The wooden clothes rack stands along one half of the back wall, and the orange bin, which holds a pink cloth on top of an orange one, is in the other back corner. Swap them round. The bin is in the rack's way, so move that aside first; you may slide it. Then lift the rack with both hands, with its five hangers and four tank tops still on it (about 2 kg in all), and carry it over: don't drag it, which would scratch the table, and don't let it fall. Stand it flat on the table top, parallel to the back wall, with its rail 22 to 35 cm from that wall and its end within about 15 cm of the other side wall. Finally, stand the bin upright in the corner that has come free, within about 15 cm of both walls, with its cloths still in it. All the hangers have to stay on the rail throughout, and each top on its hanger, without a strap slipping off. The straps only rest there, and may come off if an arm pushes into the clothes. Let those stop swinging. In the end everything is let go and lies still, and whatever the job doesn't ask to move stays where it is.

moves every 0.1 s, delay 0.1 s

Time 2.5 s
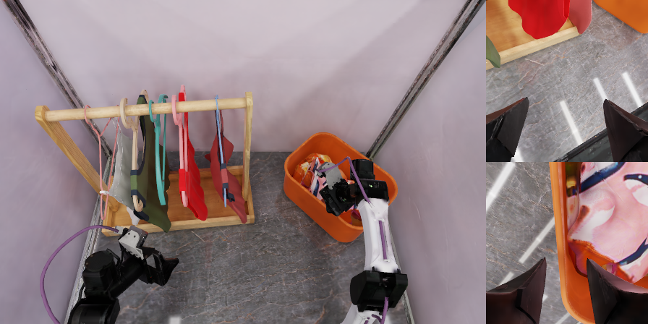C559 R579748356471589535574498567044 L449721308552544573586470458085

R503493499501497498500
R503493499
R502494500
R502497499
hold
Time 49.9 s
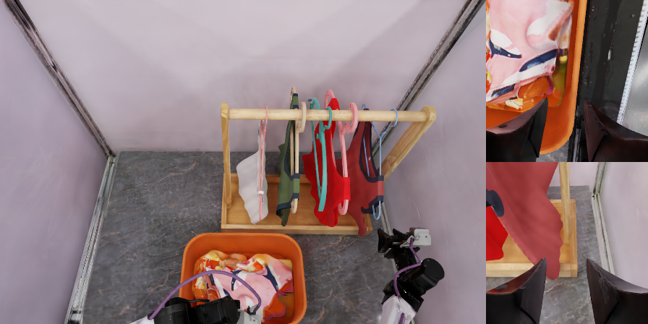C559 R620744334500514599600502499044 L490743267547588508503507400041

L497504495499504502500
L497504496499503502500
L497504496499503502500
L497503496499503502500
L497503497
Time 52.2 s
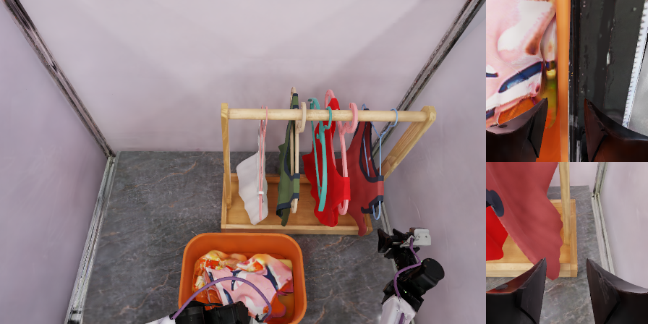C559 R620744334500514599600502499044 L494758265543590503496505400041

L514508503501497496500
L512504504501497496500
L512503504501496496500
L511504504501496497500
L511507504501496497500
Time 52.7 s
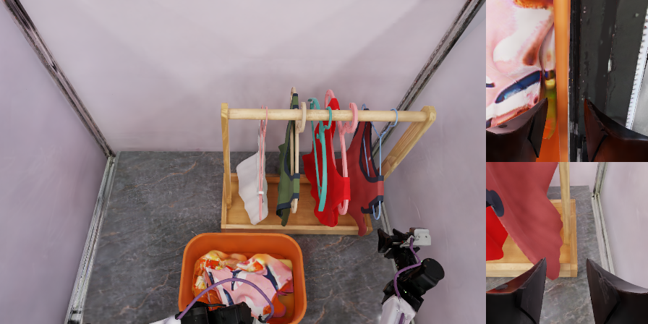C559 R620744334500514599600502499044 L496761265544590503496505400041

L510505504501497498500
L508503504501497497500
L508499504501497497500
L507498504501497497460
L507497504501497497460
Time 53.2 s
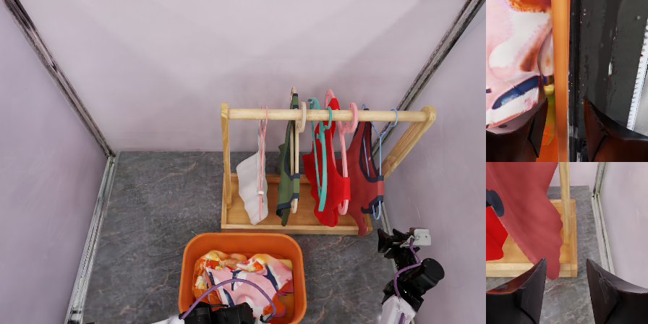C559 R620744334500514599600502499044 L497763265544590503496505400028

L507498504501497497473
L506498502501498497494
L506498502501498497494
L506498502501498497494
L506498502501498498494
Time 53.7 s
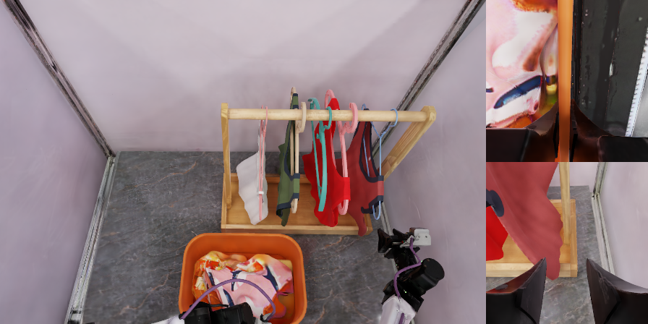C559 R620744334500514599600502499044 L497763265544590504498505400007

L505498502
L504498502
L503498502
L503498501
L502498501
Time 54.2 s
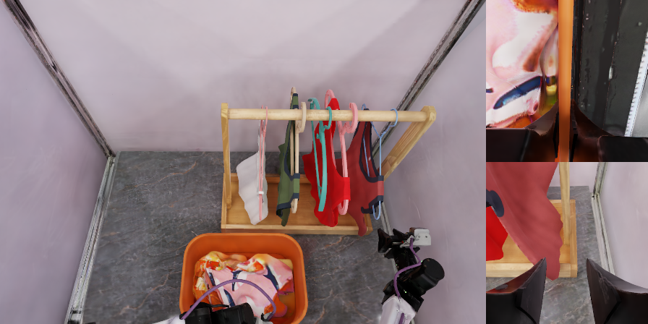C559 R620744334500514599600502499044 L498763265545589504499505400007

L502498501
L502498501
L502498501
L502498501
L502498501
L502498501
L502498501
L501498501
L501498501
L500498500
L500498500
hold
hold
L500498500
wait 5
L492498501500501499494
L484499502500502499494
L469498503500504499494
L455497504500506500494
L438498506500507500494
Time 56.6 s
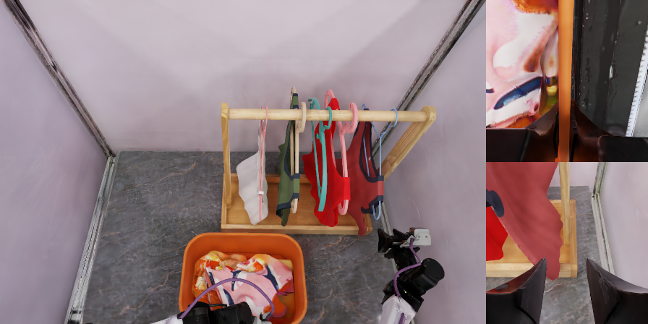C559 R620744334500514599600502499044 L495762266547588503497505400008

L427501507500508502493
L423506506499509503493
L423508505499509504493
L430510502498509505493
L437512499498510505493
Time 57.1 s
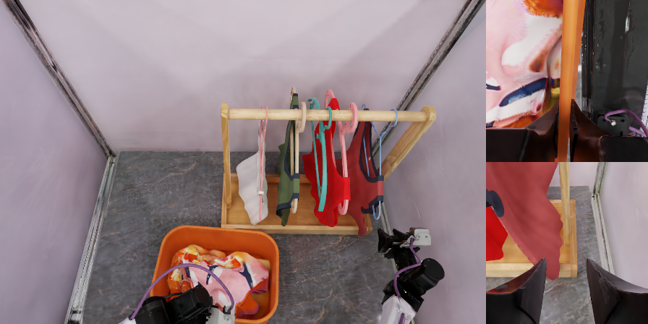C559 R620744334500514599600502499044 L473759272549587504494508400008

L445512497497509504493
L450511496497509504493
L454511496497507503493
L456511495496506502493
L457510494496503501493
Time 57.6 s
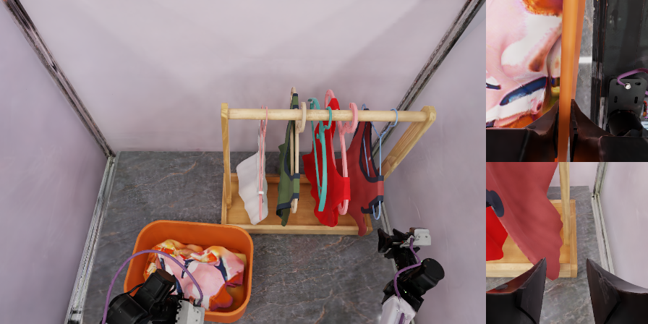C559 R620744334500514599600502499044 L451759277547588506495509401008

L457509493495501501493
L459508495495496500493
L463507498494492499493
L475504505494488497493
L486503512494484496493
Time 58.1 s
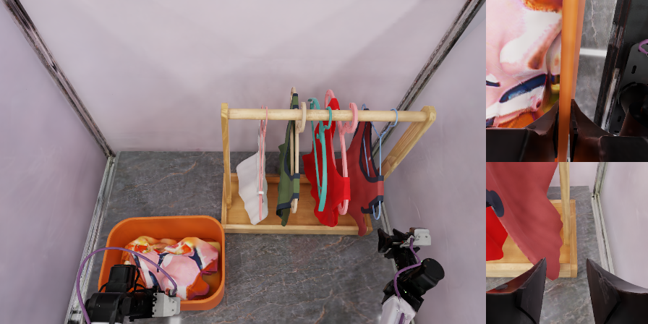C559 R620744334500514599600502499044 L433761282542590514510511401008

L499502519495481495493
L505502525496477495493
L509501532497472495493
L511500537497468495493
L512500542498466495493
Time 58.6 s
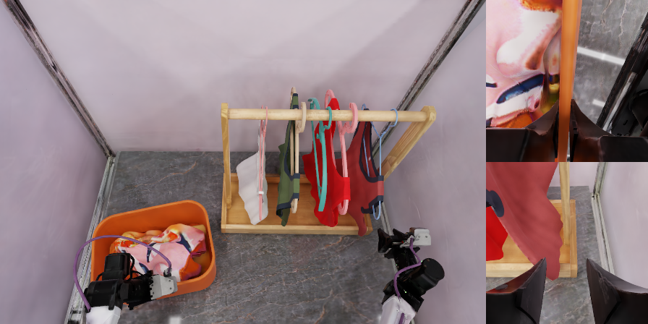C559 R620744334500514599600502499044 L433761292539590520530509405008

L512501546498464495493
L512500549498463495493
L511500552499463495493
L510499555500463496493
L509499556501463496493
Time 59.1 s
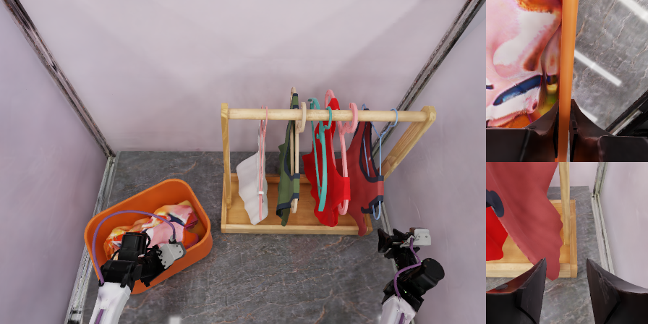C559 R620744334500514599600502499044 L437762310531590531560506420008

L508498558501464497493
L506498560502464497493
L504498562502464497493
L502498563502464498493
L500498564502465498493
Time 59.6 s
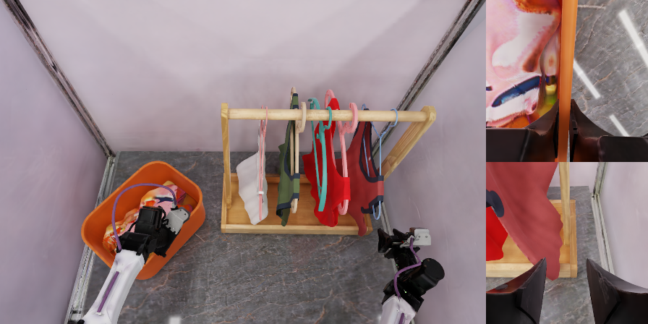C559 R620744334500514599600502499044 L441762332519590539584505446008

L498499564502465498493
L494499563502465499493
L492499562502466499493
L490499558502468499493
L489500552501470499493
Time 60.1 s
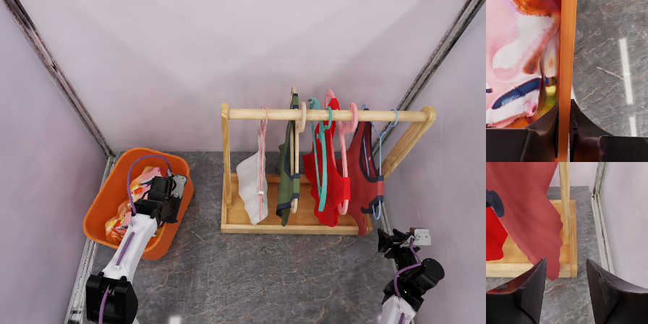C559 R620744334500514599600502499044 L442763358504589545598506479008

L487500541500474499493
L486500532499477500493
L486501520498481500493
L487501511498484500494
L488501501497488500493
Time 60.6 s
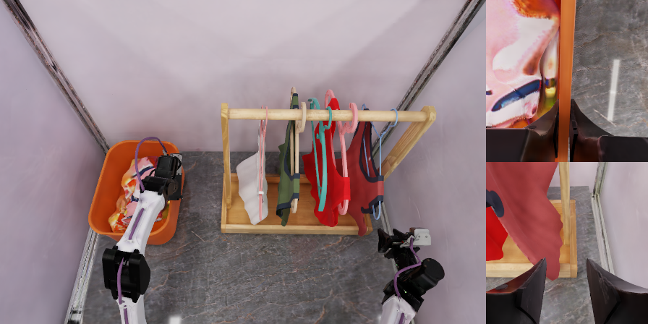C559 R620744334500514599600502499044 L440763374495588547600506500008

L489501495497491500494
L490501493497493500527
L490502492497493500528
L490502492497493500524
L491505490496495500500
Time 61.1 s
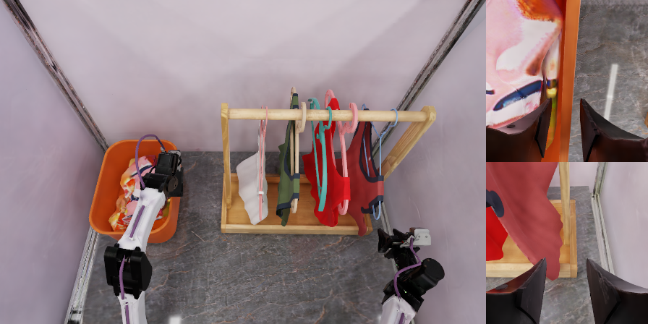C559 R620744334500514599600502499044 L439762376492587548600506505034

L493506489495496500500
L496506489495498500500
L499506489495499500500
L500505491497500500500
L501504494
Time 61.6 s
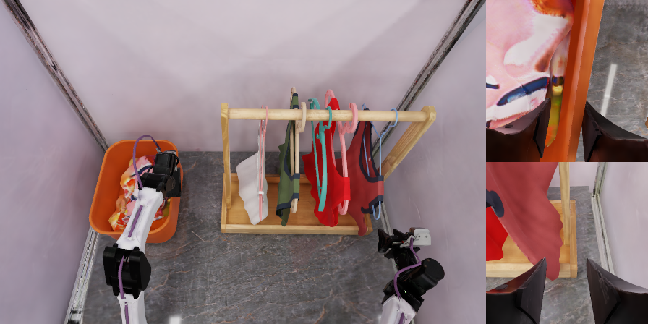C559 R620744334500514599600502499044 L437763374491588546599506509034

L501502496
L501498499
L501496501
L501496501
L501496501
L501496501
L501496501
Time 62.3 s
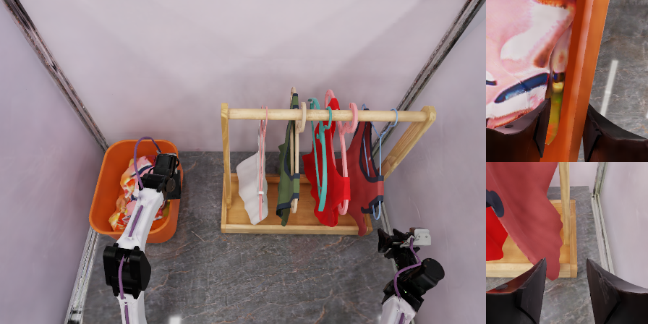C559 R620744334500514599600502499044 L437764373490589544599506509034

L501498501
hold
hold
L501501502
L501500502
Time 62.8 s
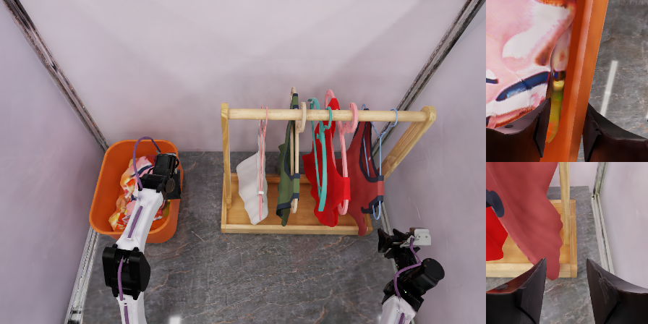C559 R620744334500514599600502499044 L437763373490589545599506509034

L501500502
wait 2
L500489496
L500478490
L501460479500500500505
L500443470500500500505
L500436458500500500505
L501438449
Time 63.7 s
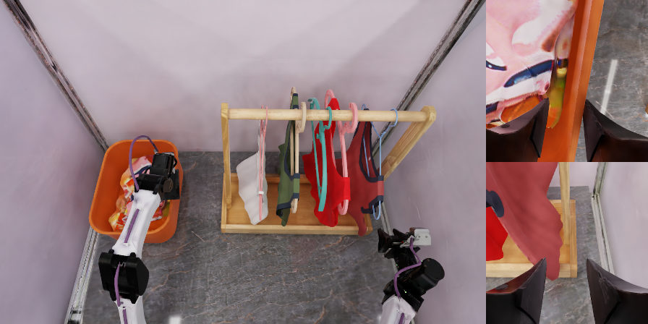C559 R620744334500514599600502499044 L437752368491588546599506509038

L500453442
L500467440496499501500
L499485448493499501500
L499495458492498502500
L499503474493498502500
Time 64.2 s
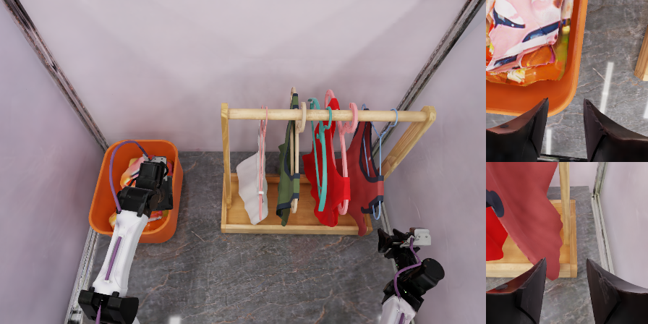C559 R620744334500514599600502499044 L438734350493586550600504507039

L499508483493498502500
L499509490494498502500
L498508493495498501500
L498507494496498501500
L499507494496498501500
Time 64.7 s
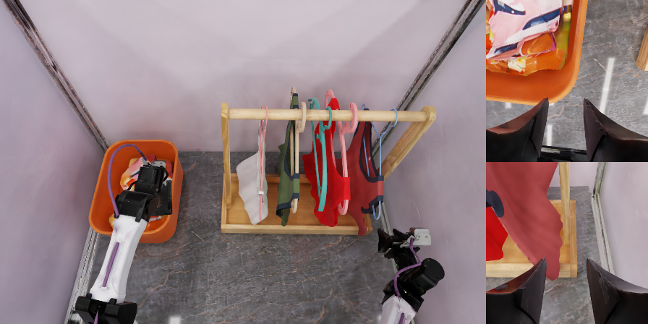C559 R620744334500514599600502499044 L438734347493587548600504508039

L499507495496498501500
L499505496497499501500
L500504498
L500503500
L500503501
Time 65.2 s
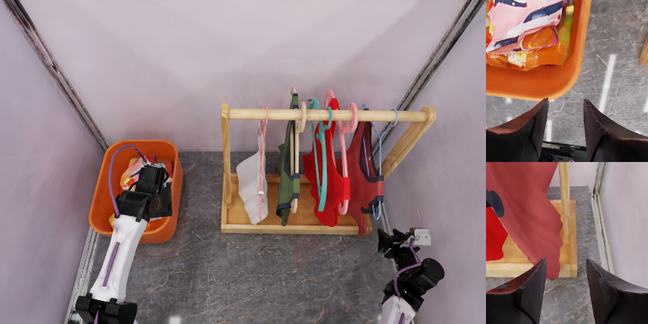C559 R620743334500514599600502499044 L437735346491589545599505509039

L500503501
L500502501
L500502501
L500501502
L500502502
L500501502
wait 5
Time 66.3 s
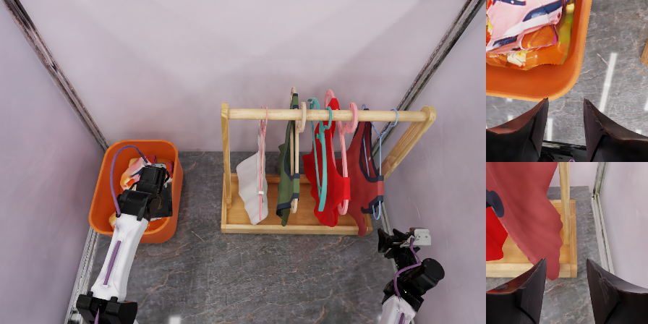C559 R620743334500514599600502499044 L437736346491589545599506509039

hold
hold
hold
hold
hold
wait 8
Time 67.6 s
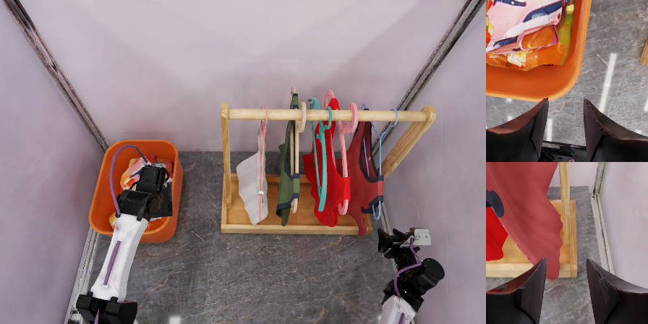C559 R620743334500514599600502499044 L437736346491589545599506509039

done
